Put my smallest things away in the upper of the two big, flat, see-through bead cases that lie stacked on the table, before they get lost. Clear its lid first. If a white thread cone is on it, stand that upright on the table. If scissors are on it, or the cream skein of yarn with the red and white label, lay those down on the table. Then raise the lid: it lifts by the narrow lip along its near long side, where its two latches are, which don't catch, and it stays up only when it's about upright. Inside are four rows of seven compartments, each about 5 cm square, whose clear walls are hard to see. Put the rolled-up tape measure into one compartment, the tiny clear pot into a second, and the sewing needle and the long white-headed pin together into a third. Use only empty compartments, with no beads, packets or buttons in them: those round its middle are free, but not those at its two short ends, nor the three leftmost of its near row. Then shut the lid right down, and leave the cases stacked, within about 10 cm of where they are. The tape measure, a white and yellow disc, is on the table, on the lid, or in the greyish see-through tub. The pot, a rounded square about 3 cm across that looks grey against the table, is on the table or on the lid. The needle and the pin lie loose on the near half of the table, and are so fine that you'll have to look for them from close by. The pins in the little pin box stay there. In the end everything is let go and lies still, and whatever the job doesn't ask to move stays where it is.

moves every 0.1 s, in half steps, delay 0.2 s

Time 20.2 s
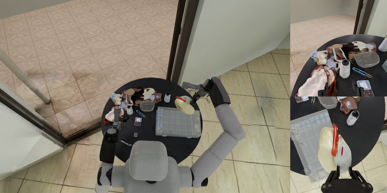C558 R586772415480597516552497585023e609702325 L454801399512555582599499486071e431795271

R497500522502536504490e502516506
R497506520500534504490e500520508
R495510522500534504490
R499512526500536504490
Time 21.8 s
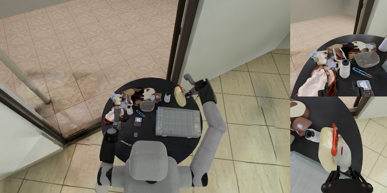C558 R587794439490595529594499535023e595720340 L454801399512555582599499486071e431795271

R496554506498506502490
R498544502498504500491
R498540500
R496538500
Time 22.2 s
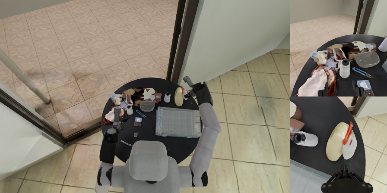C558 R587805441491595529596499530000e592726343 L454801399512555582599499486071e431795271

R500500500
R500500500
hold
R500508498
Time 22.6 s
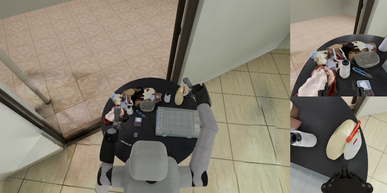C558 R587807441491595529596500529000e590728343 L454801399512555582599499486071e431795271

R500506498
R500504498
R500504498
R500506504504516500540
R503508510508530500540
R497506510508532504540
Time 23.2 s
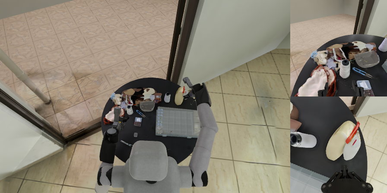C558 R587808443494595531597498524009e591729343 L454801399512555582599499486071e431795271

R497506510510534503534
R495508510510534503521
R495508510508534504510
R497510510508534504500
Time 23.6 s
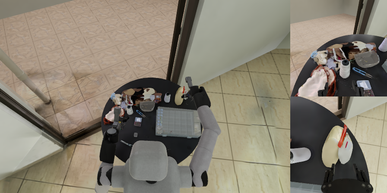C558 R588808445503592539600498498060e594733341 L454801399512555582599499486071e431795271

R495514510508532504500
R495536510504516502500
R495552512
R502540506
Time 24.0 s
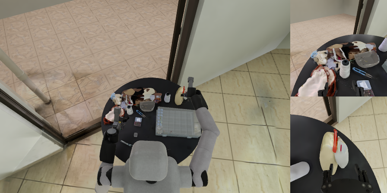C558 R588813449510590543598500478062e592738341 L454801399512555582599499486071e431795271

R502528504
R500524506
R500520502498500500460
R500508498498500500460
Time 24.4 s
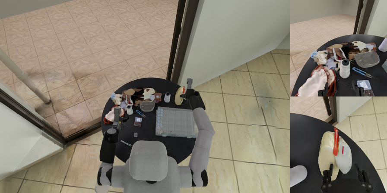C558 R588818450510590543597500478062e588740343 L454801399512555582599499486071e431795271

R504504498500502500460
R504504496500500500464
R500506494498500500470
R500506496498500500475
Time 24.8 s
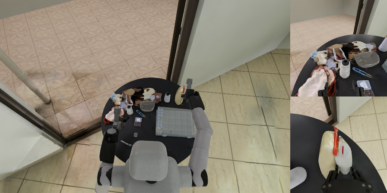C558 R588818450510590543597500477026e586740343 L454801399512555582599499486071e431795271

R500506496498500500475
R500506496500500500475
R500490498
R500474498
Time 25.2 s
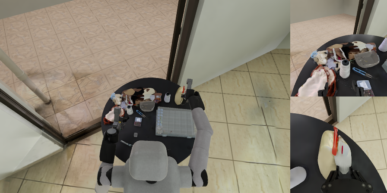C558 R588818450510590543597500477026e587740343 L454801399512555582599499486071e431795271

R500462500
R500452506
R500462508
R501478510
